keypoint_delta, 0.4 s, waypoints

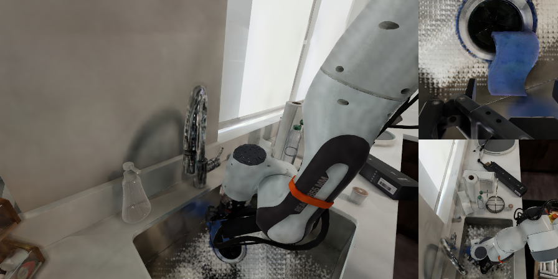R 80 508 415, -5 96 27, -98 0 -21, 88. Camera 434, 2 42 91, 100 -5 0

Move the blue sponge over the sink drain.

R483582531500501500499500505
